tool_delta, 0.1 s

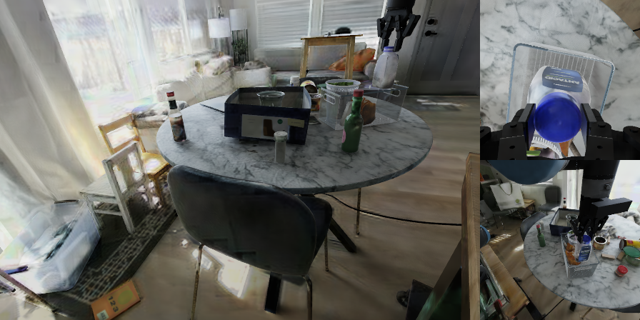R 510 78 876, 0 100 0, 37 0 -93, 37. Camera 334, -3 49 87, 100 7 0

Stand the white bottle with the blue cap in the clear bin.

R500500512500500500463
